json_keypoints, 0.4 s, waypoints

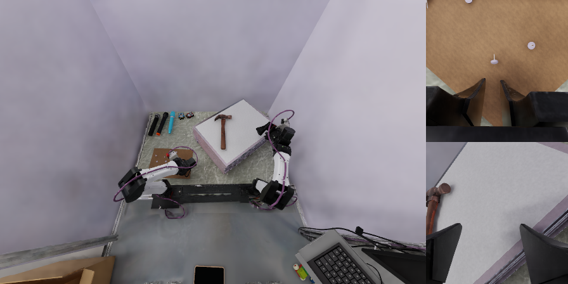R 341 -351 252, 93 15 -33, -4 -85 -52, 87. L 157 241 42, 50 44 -75, 63 -77 -4, 22. Camera -170 18 977, 51 -3 -86, -2 -100 3
{"right": {"points": [229.6, -369.3, 291.1, 343.6, -305.3, 279.8, 339.4, -396.2, 224.3]}, "left": {"points": [97.4, 188.5, 131.8, 170.0, 225.0, 41.1, 143.6, 257.3, 42.6]}}

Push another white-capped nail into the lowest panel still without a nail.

{"right": {"points": [229.6, -369.4, 291.3, 343.7, -305.2, 280.0, 339.5, -396.2, 224.6]}, "left": {"points": [106.4, 194.6, 119.2, 183.8, 237.1, 35.4, 156.4, 267.5, 35.6]}}
